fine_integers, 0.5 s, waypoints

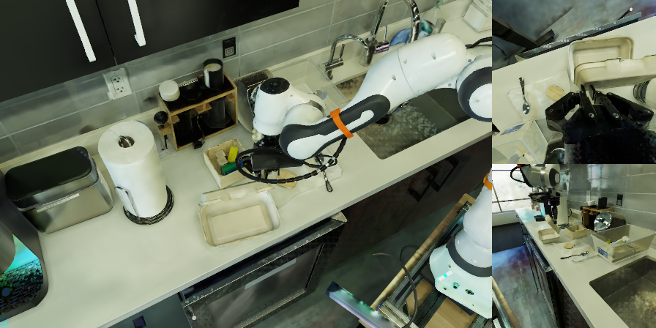R 561 245 157, -3 10 -99, 57 82 7, 17. Camera 106 758 1164, 42 -41 -81, -70 -72 0
56107,24460,15676,-9150,-29431,-1347,1728

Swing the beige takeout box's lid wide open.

59120,23111,16170,-8945,-26097,-2041,45
